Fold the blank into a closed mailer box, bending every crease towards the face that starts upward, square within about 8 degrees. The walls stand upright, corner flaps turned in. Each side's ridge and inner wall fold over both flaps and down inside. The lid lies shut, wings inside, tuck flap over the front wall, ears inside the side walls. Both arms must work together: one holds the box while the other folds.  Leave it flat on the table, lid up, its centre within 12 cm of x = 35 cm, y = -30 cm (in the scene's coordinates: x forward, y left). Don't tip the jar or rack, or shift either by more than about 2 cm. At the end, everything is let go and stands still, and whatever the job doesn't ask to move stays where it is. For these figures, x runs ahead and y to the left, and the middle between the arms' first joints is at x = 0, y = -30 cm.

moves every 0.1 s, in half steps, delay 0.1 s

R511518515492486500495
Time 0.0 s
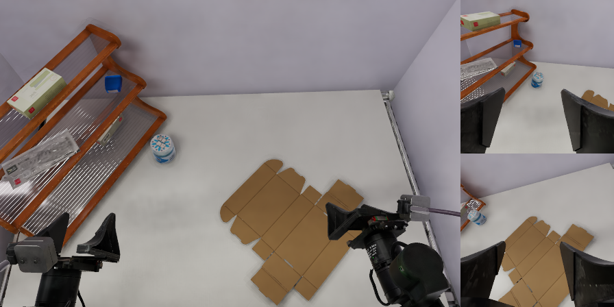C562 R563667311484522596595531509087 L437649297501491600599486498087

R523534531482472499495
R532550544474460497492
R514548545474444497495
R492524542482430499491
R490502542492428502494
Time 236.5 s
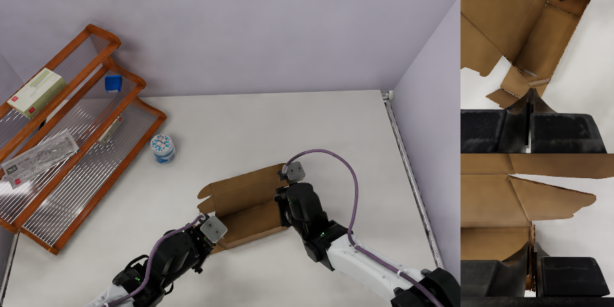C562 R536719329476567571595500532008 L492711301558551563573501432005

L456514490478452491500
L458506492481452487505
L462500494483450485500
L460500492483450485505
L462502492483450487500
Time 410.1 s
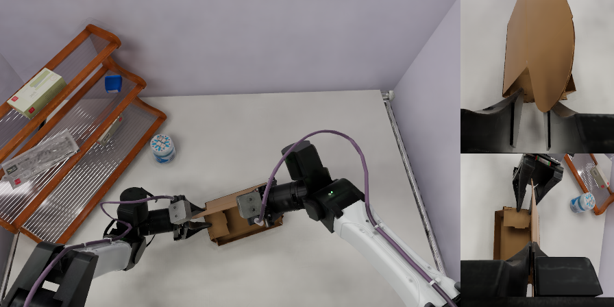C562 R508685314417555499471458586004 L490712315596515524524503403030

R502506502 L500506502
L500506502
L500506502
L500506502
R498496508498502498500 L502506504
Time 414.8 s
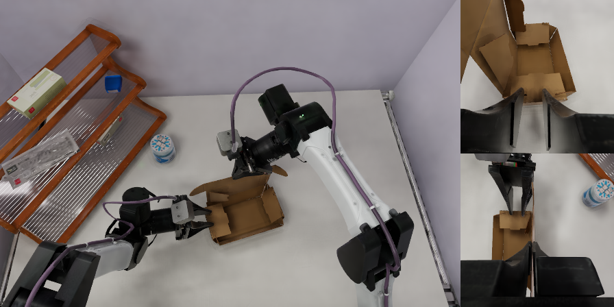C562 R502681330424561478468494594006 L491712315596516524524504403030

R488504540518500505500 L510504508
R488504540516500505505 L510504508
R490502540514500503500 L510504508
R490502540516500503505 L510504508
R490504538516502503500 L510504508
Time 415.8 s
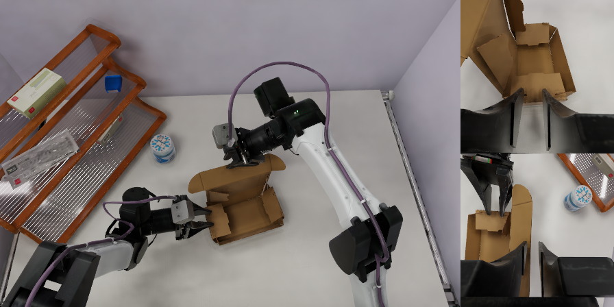C562 R498682340421559484467482593022 L491712315596516524524504403030

R494506536518502503500 L510504510
R494508534516502501500 L510504510
R496512534514502501500 L510504508
R496516534512502501500 L510504510
R496516534512504501500 L510504508
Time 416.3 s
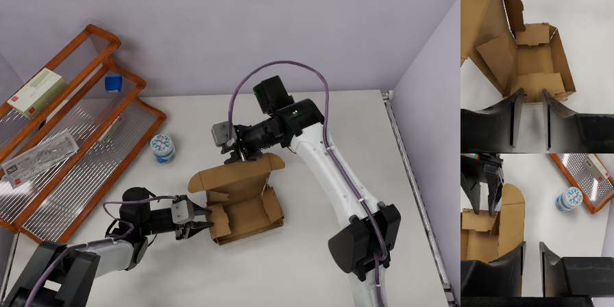C562 R497682343420558487467475591024 L491712315596516524524504403030

R499508528512504501500 L510504510
R499502522512504501500 L510504510
R501504516508504498500 L510504510
R503506512506504498500 L510504510
R506506510 L510504510
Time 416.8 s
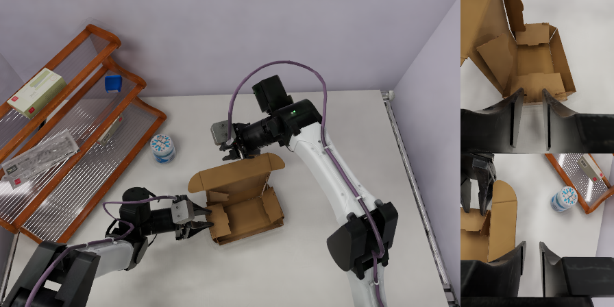C562 R496684346419557489468471590024 L491712315596516524524504403030

R506506510 L510504510
R506504506 L510504510
R504500504 L510504510
R504496502 L510504510
R502488500 L510504510
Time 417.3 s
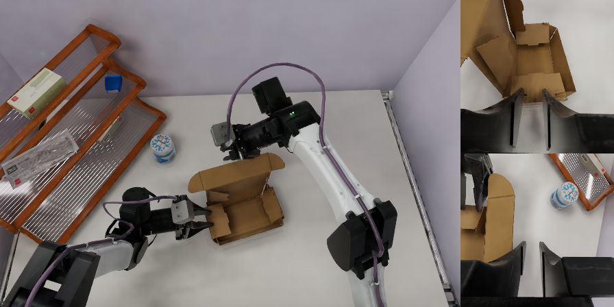C562 R496686347420559490468471590024 L491712315596516524524504403030

R500486498 L510504510
R500486496 L510504510
R500486496 L510504510
R500488496 L510504510
R500490496 L510504510
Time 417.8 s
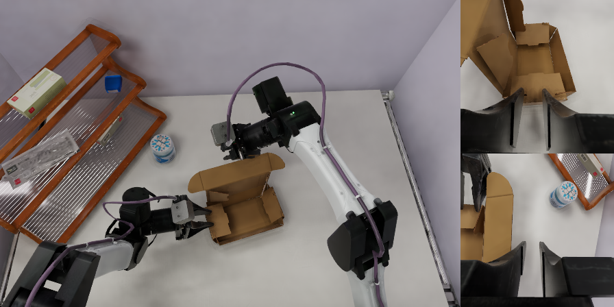C562 R496686347420559491468470590024 L491712315596516524524504403030

R500494496 L510504510
L510504508
L510504508
R500504500 L510504510
L510504508
L510504508
L510504508
L510504508
R502482494 L510504508
R506462490 L510504508
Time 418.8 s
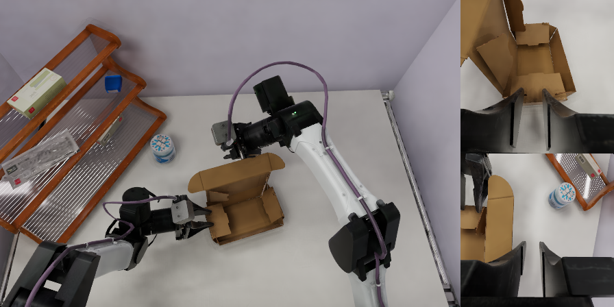C562 R497684347419559492469470590024 L491712315596516524524504403030

R509462478494500498500 L510504508
R511466468492500498500 L510504508
R516488459486500495500 L510504510
R518490453486500495500 L510504508
R516504459480500493500 L510504510
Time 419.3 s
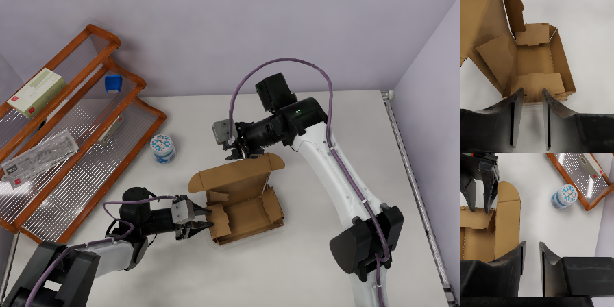C562 R498681344420559490469473591024 L491712315596516524524504403030

R509520468474500493500 L510504510
R509522470474500493500 L510504510
R507518468478500495500 L510504510
R508520466480500495500 L510504510
R506518466480500495500 L510504510
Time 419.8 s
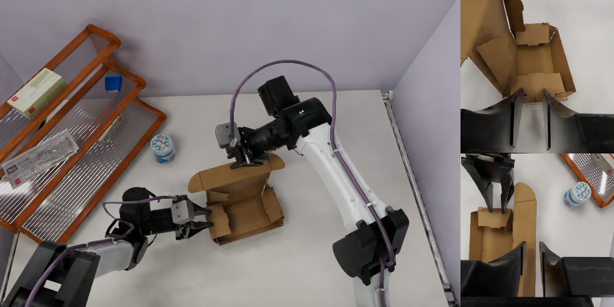C562 R501680339422561486468482593024 L491712315596516524524504403030

R507508468484500497500 L510504510
R505496470488498499493 L510504510
R505494468488498499493 L510504510
R503492472490498502495 L510504510
R503492470490498502494 L510504510
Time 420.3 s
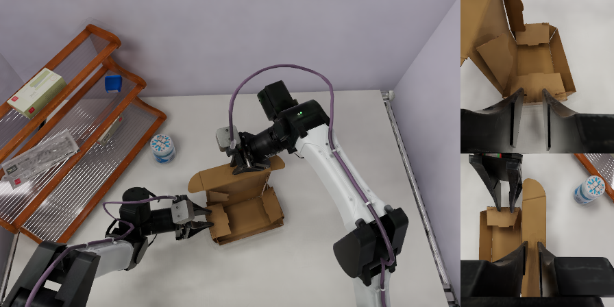C562 R502683335424563482469490594017 L491712315596516524524504403030

R503490468490498502494 L510504510
R501490472492498502500 L510504510
R499490476492498502500 L510504510
R499490480494498504500 L510504510
R497494482494498504500 L510504510
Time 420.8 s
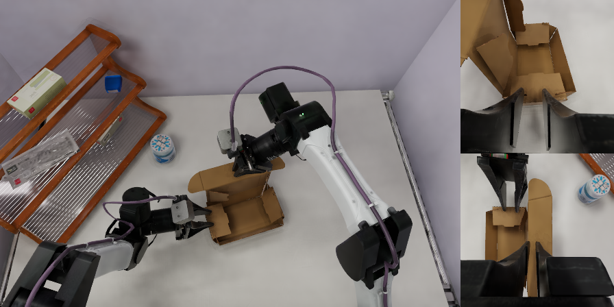C562 R503683333425563480469492595012 L491712315596516524524504403030

R497494484494498504500 L510504510
R495492486496498504500 L510504510
R495490488 L510504510
R496492490 L510504510
R496496492 L510504510
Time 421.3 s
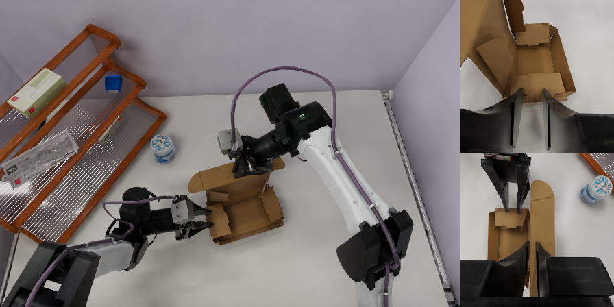C562 R503682332424562479469493595012 L491712315596516524524504403030

R498500494 L510504510
R498504496 L510504510
R498504498 L510504510
L510504510
L510504510
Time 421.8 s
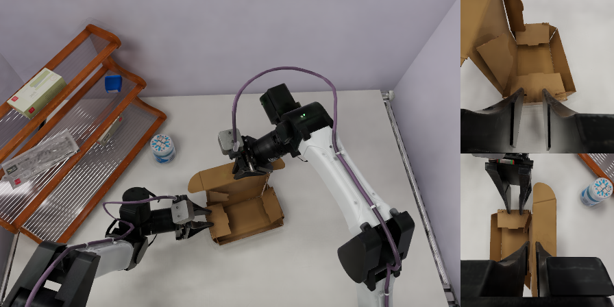C562 R503681331424561479468494595012 L491712315596516524524504403030

R493496514512500503518 L510504510
R489490530522500507518 L510504510
R484492547524500507517 L510504510
R481492563524500507505 L510504510
R483504555516500503500 L510504510
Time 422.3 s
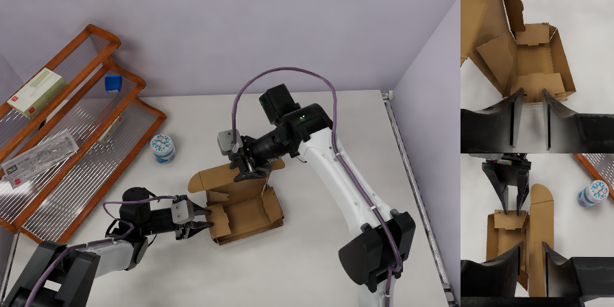C562 R502681332423561481468490594032 L491712315596516524524504403030

R488524547506500500500 L510504508
R497556530492500494500 L510504510
R499568524486500491500 L510504510
R503550512488500493500 L510504508
R508528500494500496500 L510504510
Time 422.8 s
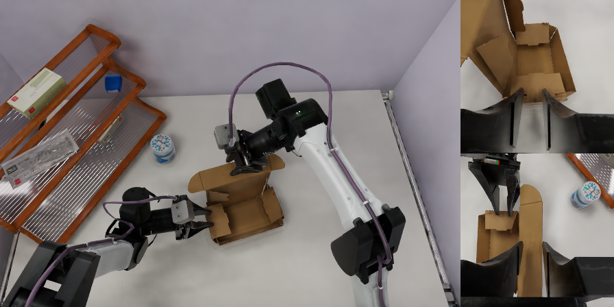C562 R500683336423561481468490594033 L491712315596516524524504403030

R510510490498500498492 L510504510
R513506485498500498492 L510504510
R508494490502500500494 L510504508
R506482496506500502492 L510504510
R504482498508500502492 L510504510
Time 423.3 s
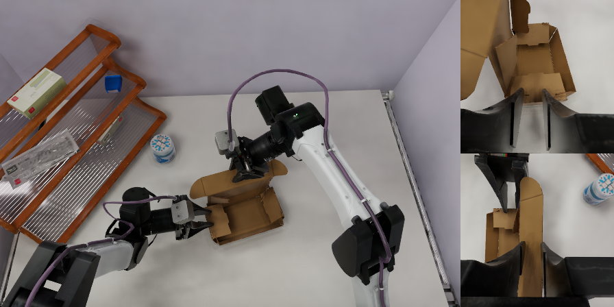C562 R502686333425561477468496595025 L491712315596516524524504403030

R504488498506500502495 L510504510
R504490498504500500492 L510504508
R502490498504500500492 L510504510
R502490498504500500494 L510504508
R502492498504500500495 L510504508
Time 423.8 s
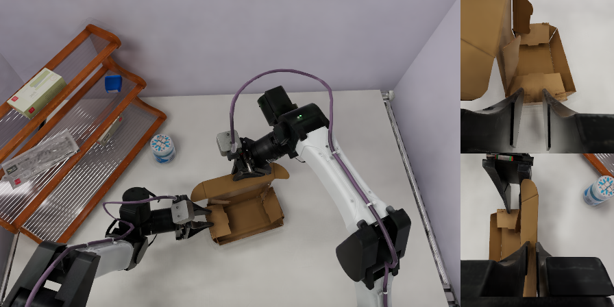C562 R503684331424561477468496595011 L491712315596516524524504403030

R502492500504500500495 L510504510
R502496502 L510504508
R500502504 L510504510
R500506506 L510504510
R500508506 L510504510
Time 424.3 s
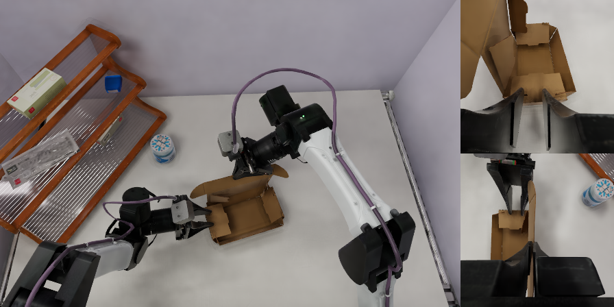C562 R503682330424561478468494595005 L491712315596516524524504403030

R500506506 L510504510
R500506506 L510504510
R500506506 L508504510
R500506506 L510504510
R500506506 L510504510
R500506506 L508504510
R500506506 L510504510
R500506504 L510504510
R500506504 L508504510
R500506504 L510504510
R500506504 L510504510
R500506504 L508504510
R500504504 L508504510
R500504504 L510504510
R500504504 L510504510
R500504504 L508504510
R500504502 L510504510
R500504502 L510504510
R502504500 L510504510
R502504500 L508504510
R502504500 L508504510
R502504500 L510504510
R502504500 L508504510
R498502510 L508504510
R495500520 L510504510
R493502526 L510504510
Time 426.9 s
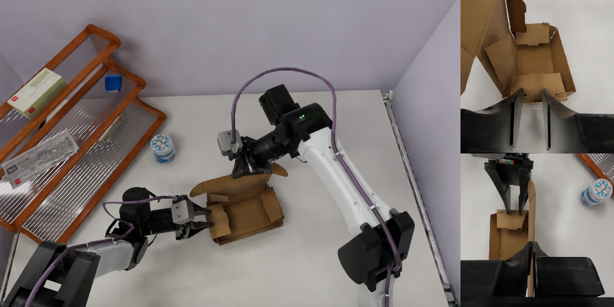C562 R502682332424561479468493595005 L491712315596516524524504403030

R495506522498500500500 L508504510496496502500
R497508516498500500500 L508504510
R497506512498500502500 L508504510496496502500
R500492508 L510504510
R498480510506498506500 L510504510
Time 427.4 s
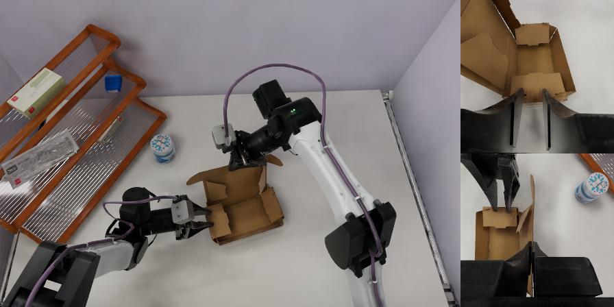C562 R500687338425563480469493595003 L491712315596516524524504403030

R498474510508498508500 L508504510498496502500
R497478514510498510500 L508504510498496502500
R498476510510498510500 L508506510498496504500
R497478514510498510500 L508506510496496504500
R495480518510500510500 L508506510496496504500
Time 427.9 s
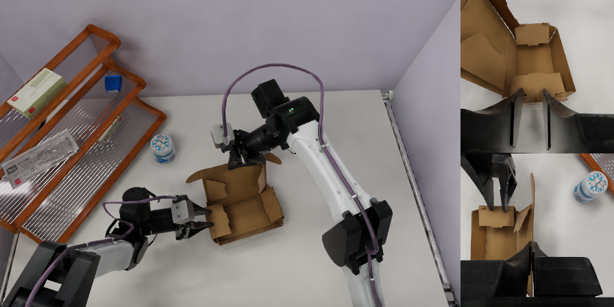C562 R500688339425563480468492595003 L491712315596516524524504403030

R495484520512500511500 L508504510498496502500
R495482518510500510500 L508504510496496502500
R497480514508500510500 L508504510498496502500
R498480510506500510500 L508506510496496502500
R500478508506500510500 L508506510496496504500
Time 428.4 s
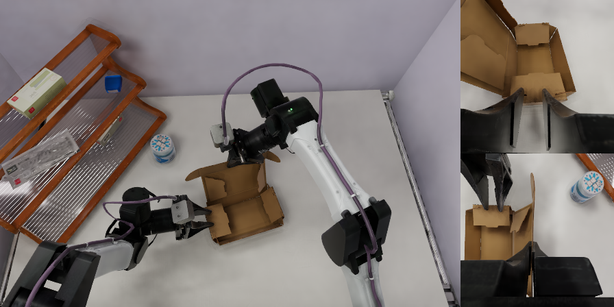C562 R499688341425563482468489594003 L491712316596516524524504403030

R500478508506498508500 L508506510496496504500
R500478506506498508500 L508504510496496504500
R498478506506498508500 L508504510496496502500
R498478504504498508500 L508504510496496502500
R496478504504498508500 L508504510496496502500
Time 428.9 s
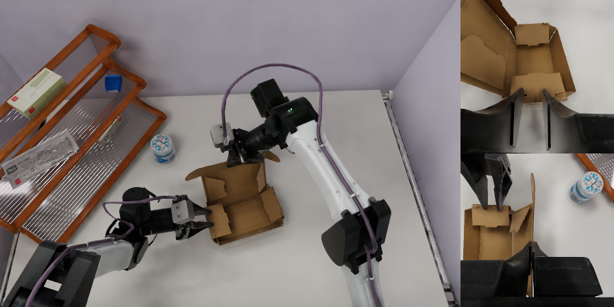C562 R499688341425563482468489594003 L491712316596516524523504403030

R496478502504498508500 L508504510498496504500
R496478504504500508500 L508504510498496504500
R498480504504500506500 L508504510496496504500
R498482504504500504500 L508506510496496502500
R498484504 L508504510496496502500
R500488504 L508504510496496502500
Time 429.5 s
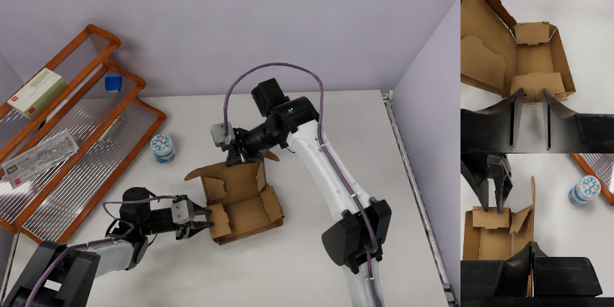C562 R499687341423561481468488594003 L491712316596515524523504403030

R500494502 L508506508496496504500
L508506508496496504500
L508506508496496504500
R502500498 L508506508496496504500
R504502494498500500500 L508506508496496504500
R505502488 L508506508496496504500
R507502484496500498500 L508506508496496504500
R509500480 L508506508496496504500
